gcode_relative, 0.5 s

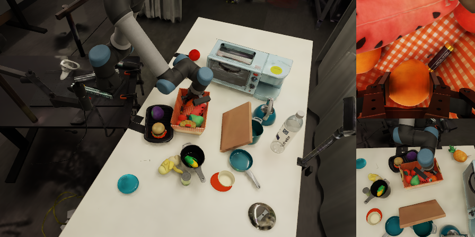R 504 44 67, -30 17 -94, -67 -74 8, 41. Camera 773 -769 1056, -23 55 -80, 92 38 0

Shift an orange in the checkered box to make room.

G91 G1 X7.6 Y-4.2 Z22.7 A0.0 B0.0 C0.0 S1.2
